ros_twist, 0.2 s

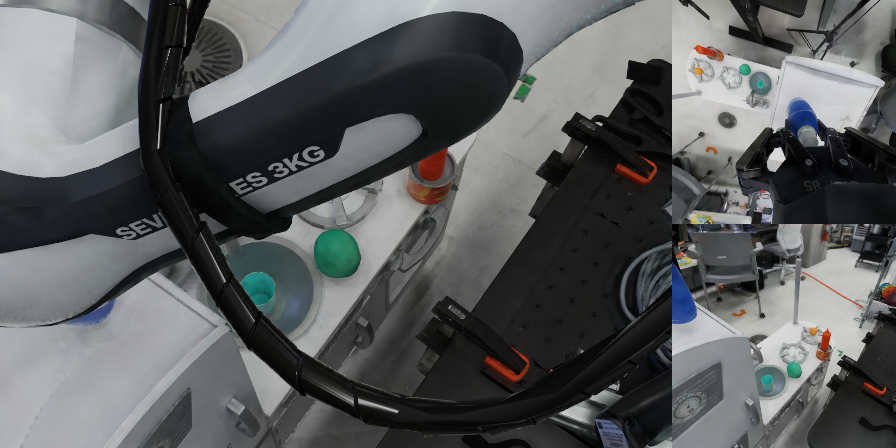R 588 371 486, -2 1 -100, -31 95 2, 48. Camera 277 413 1077, 25 -31 -92, -78 -62 0

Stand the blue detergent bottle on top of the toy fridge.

twist: {linear: {x: 0.000, y: 0.011, z: -0.026}, angular: {x: 0.00, y: 0.00, z: 0.00}}
gripper: {position: 0.008}
